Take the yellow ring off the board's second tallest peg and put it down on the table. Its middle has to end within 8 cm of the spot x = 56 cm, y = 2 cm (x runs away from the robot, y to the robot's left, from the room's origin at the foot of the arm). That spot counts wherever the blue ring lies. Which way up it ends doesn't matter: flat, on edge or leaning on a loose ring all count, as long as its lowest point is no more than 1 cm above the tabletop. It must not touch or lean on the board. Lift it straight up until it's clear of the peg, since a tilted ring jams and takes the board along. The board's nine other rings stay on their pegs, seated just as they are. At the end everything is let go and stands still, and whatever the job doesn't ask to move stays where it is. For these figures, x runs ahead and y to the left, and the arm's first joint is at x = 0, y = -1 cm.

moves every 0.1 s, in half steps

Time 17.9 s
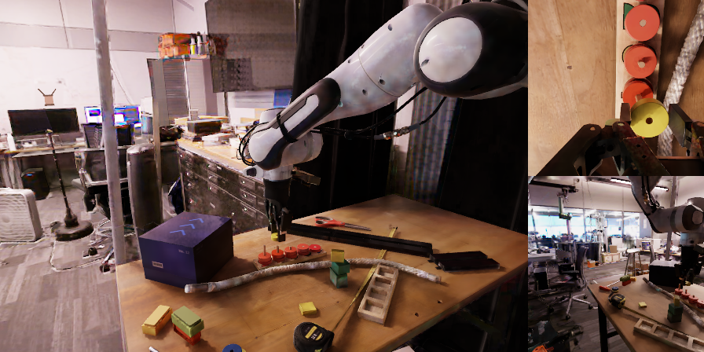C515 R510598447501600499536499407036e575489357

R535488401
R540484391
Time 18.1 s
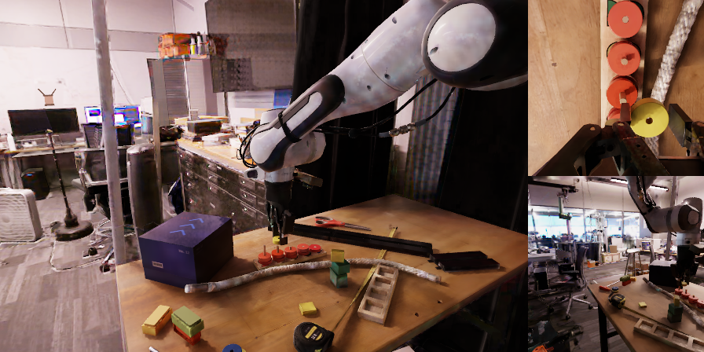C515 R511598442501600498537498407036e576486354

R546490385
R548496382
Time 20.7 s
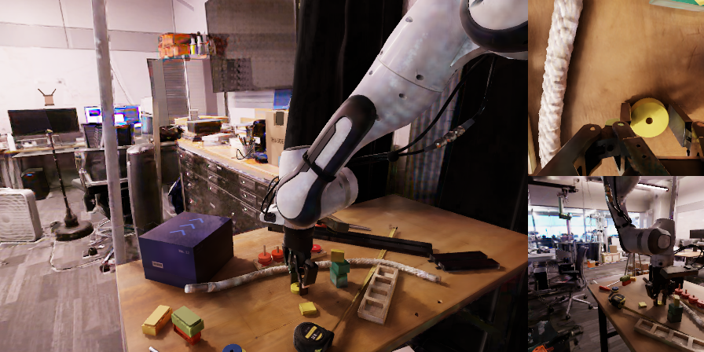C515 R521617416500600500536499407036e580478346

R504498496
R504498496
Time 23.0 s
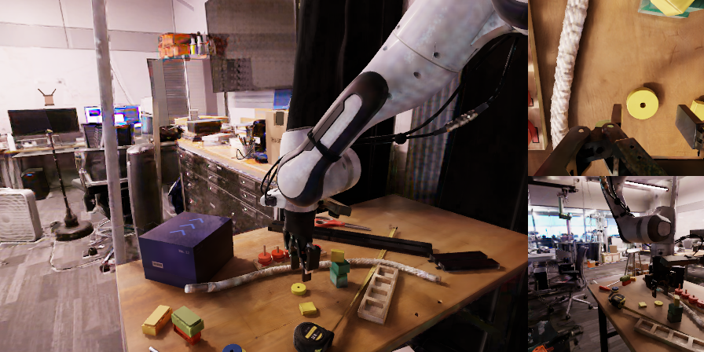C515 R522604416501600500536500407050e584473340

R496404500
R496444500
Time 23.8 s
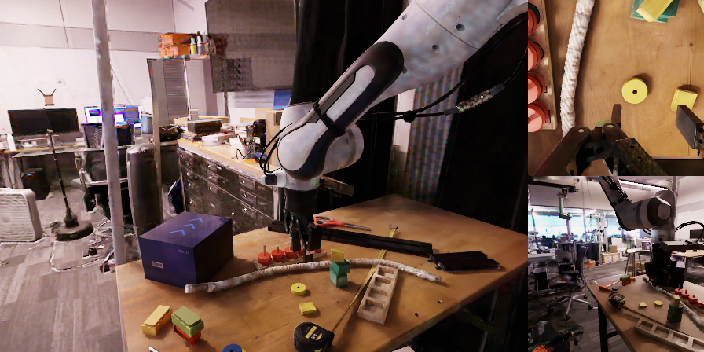C515 R522594415501600500536500407050e588469335

R490504504
R490500506
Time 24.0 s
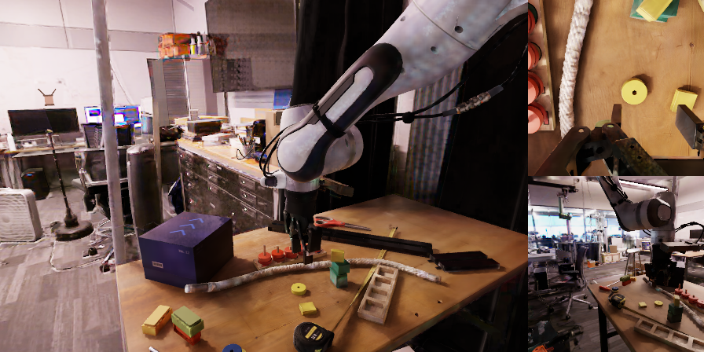C515 R522595415501600500536499407050e587470335

R490498506
R494498504
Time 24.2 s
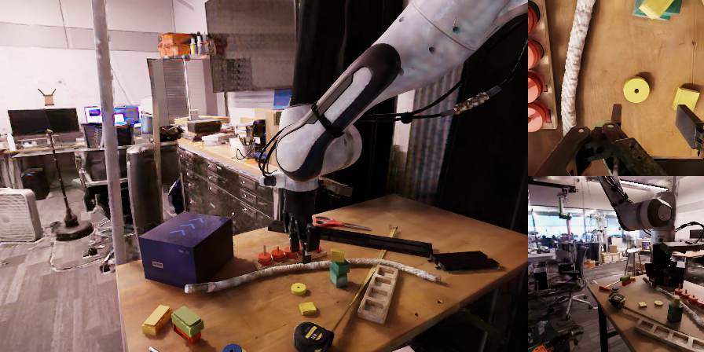C515 R521595415501600500536500407050e587470336

R496498502
hold
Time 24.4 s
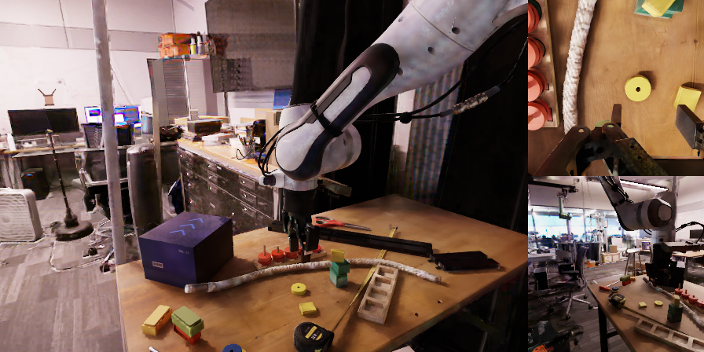C515 R521595416500600500536500407050e587470336

hold
hold
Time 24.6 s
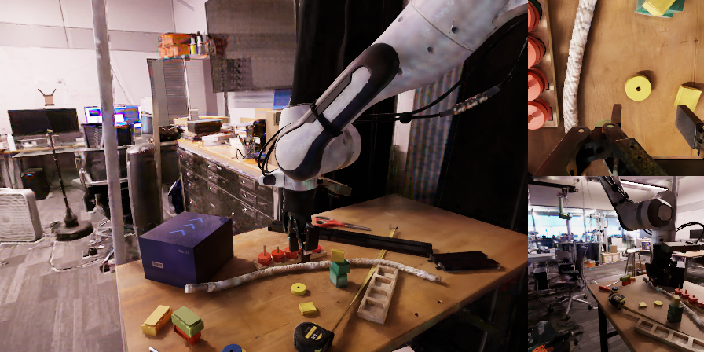C515 R521595416500600500536500407050e587470336

hold
hold
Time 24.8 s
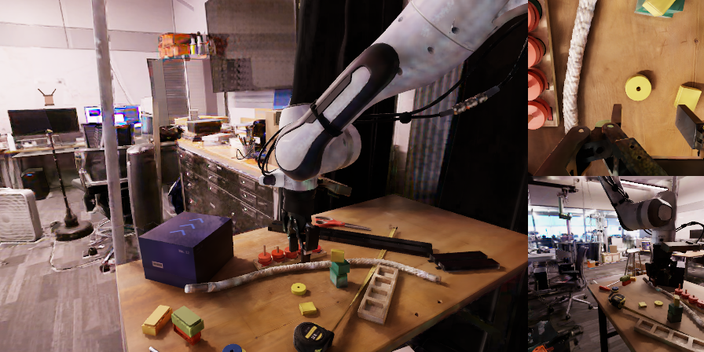C515 R521595416500600500536500407050e587470336

hold
hold
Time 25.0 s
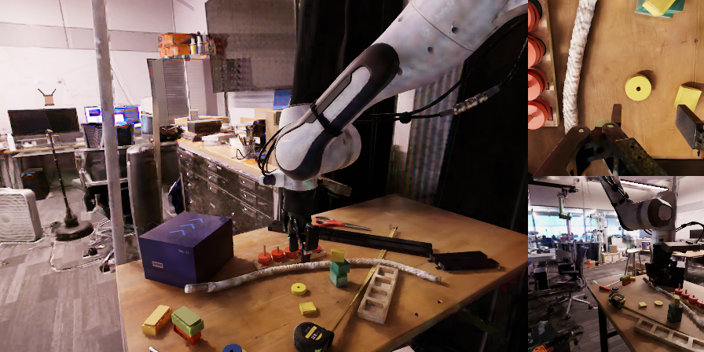C515 R521595416500600500536500407050e587470336

hold
hold
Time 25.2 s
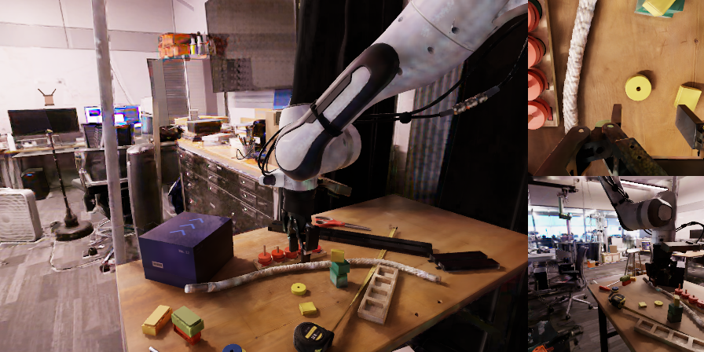C515 R521595416500600500536500407050e587470336

hold
hold
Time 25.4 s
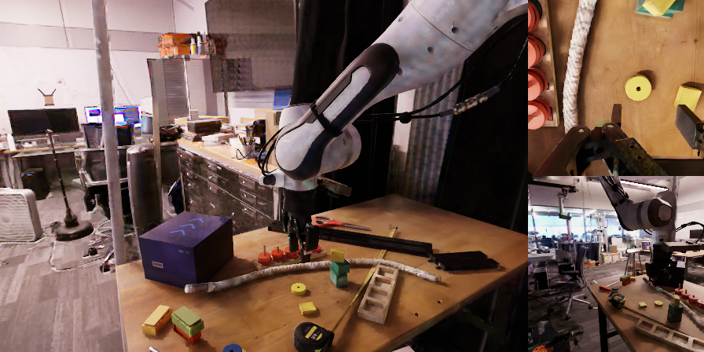C515 R521595416500600500536500407050e587470336

hold
hold
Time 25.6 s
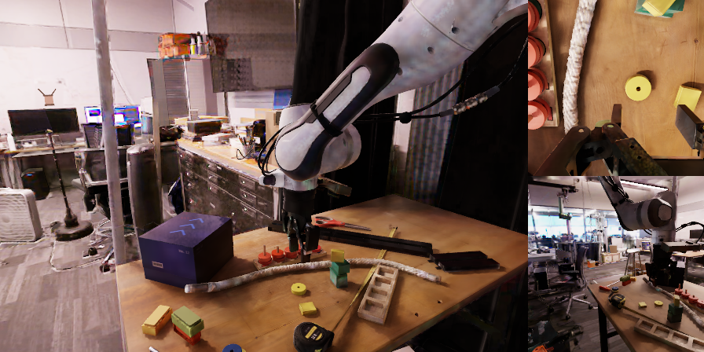C515 R521595416500600500536500407050e587470336

done
